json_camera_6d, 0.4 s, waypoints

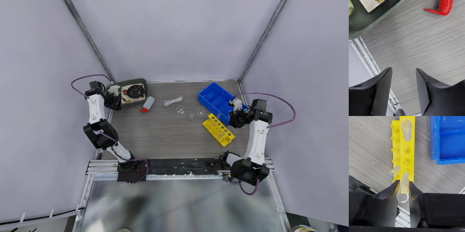R 347 39 835, -34 -3 94, 83 -49 28, 15. L -396 -63 945, 21 2 98, 93 32 -20, 40. Camera 966, -3 -50 -87
{"right": {"position": [0.347, 0.039, 0.835], "rotation": [-0.447, -0.874, -0.190, 0.829, -0.485, 0.278], "gripper": 0.015}, "left": {"position": [-0.396, -0.063, 0.945], "rotation": [0.318, -0.947, -0.043, 0.925, 0.320, -0.203], "gripper": 0.040}}

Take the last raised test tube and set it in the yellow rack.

{"right": {"position": [0.348, 0.042, 0.850], "rotation": [-0.463, -0.862, -0.207, 0.824, -0.505, 0.258], "gripper": 0.000}, "left": {"position": [-0.396, -0.062, 0.946], "rotation": [0.318, -0.947, -0.043, 0.925, 0.320, -0.203], "gripper": 0.040}}
